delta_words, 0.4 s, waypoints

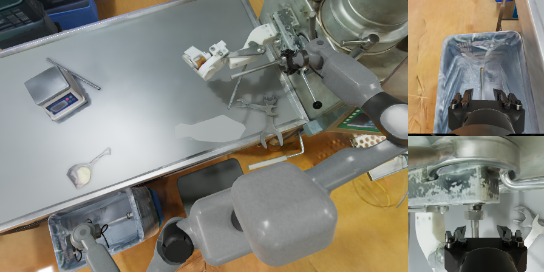R 393 910 609, -2 88 48, 30 46 -83, 71. L -594 1175 -209, -42 90 -15, -34 0 94, 49. Camera 1212, 0 97 25, 100 0 0

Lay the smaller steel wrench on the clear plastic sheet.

R left 8 up 5 near 20 ccw 3 tipleft 7 open 1 L right 0 tipaway 0 open 1
